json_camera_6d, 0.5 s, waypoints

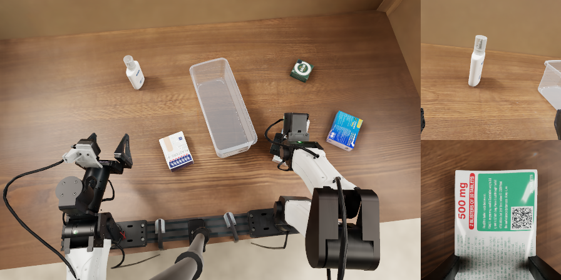R 244 21 883, 16 -5 99, 93 33 -14, 44. L -271 -4 733, 13 -89 44, 97 3 -22, 95. Camera 858, -1 -35 -94
{"right": {"position": [0.244, 0.021, 0.883], "rotation": [0.318, -0.943, -0.097, 0.934, 0.330, -0.139], "gripper": 0.044}, "left": {"position": [-0.271, -0.004, 0.733], "rotation": [-0.186, -0.456, -0.870, 0.974, 0.029, -0.224], "gripper": 0.095}}

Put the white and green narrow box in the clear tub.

{"right": {"position": [0.242, -0.007, 0.841], "rotation": [0.315, -0.939, -0.138, 0.935, 0.332, -0.125], "gripper": 0.041}, "left": {"position": [-0.271, -0.004, 0.733], "rotation": [-0.186, -0.456, -0.870, 0.974, 0.029, -0.224], "gripper": 0.095}}
